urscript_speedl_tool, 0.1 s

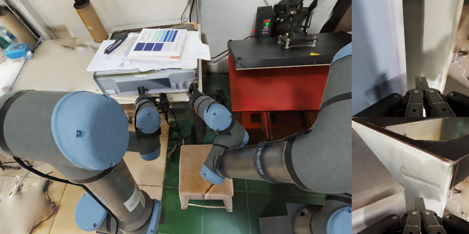R -45 701 502, -31 58 75, -2 78 -62, 0. L -265 701 509, -32 58 75, -1 79 -62, 2. Camera 936, -13 87 48, 99 15 0

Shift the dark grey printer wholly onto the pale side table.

speedl(in_tool([0.000, -0.014, 0.012, 0.00, 0.00, 0.00]), a=5) # right
rq_move(255) # right
speedl(in_tool([-0.002, -0.015, 0.013, 0.00, 0.00, 0.00]), a=5) # left
rq_move(249) # left
